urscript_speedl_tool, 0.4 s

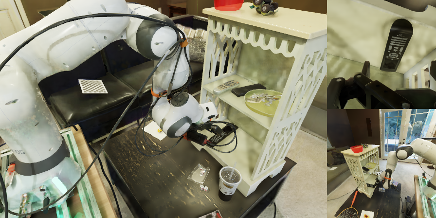R 215 677 743, 50 79 35, -72 15 68, 84. Camera 894, -2 58 81, 100 3 0

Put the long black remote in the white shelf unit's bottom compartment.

halt
